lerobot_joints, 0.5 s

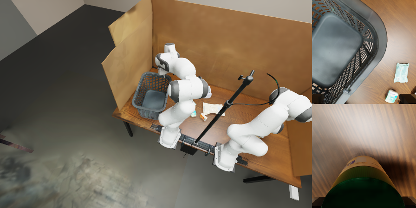R joints -22 19 -22 -152 -33 172 -32, 297 -537 81, -9 -19 -98, 91 -41 -1, 67. L joints 45 -19 -17 -135 -8 107 32, 370 420 379, -13 -13 -98, 70 -71 0, 77. Camera -515 193 1300, 50 20 -84, 37 -93 0
{"right_j1.pos": -21.7, "right_j2.pos": 19.2, "right_j3.pos": -22.5, "right_j4.pos": -151.8, "right_j5.pos": -32.6, "right_j6.pos": 171.7, "right_j7.pos": -31.7, "right_grip.pos": 86, "left_j1.pos": 44.8, "left_j2.pos": -19.2, "left_j3.pos": -17.2, "left_j4.pos": -135.5, "left_j5.pos": -8.5, "left_j6.pos": 106.5, "left_j7.pos": 32.2, "left_grip.pos": 98}

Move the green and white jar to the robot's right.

{"right_j1.pos": -22.6, "right_j2.pos": 19.8, "right_j3.pos": -21.7, "right_j4.pos": -151.4, "right_j5.pos": -31.6, "right_j6.pos": 172.2, "right_j7.pos": -31.9, "right_grip.pos": 100, "left_j1.pos": 44.8, "left_j2.pos": -19.2, "left_j3.pos": -17.2, "left_j4.pos": -135.5, "left_j5.pos": -8.5, "left_j6.pos": 106.5, "left_j7.pos": 32.2, "left_grip.pos": 100}
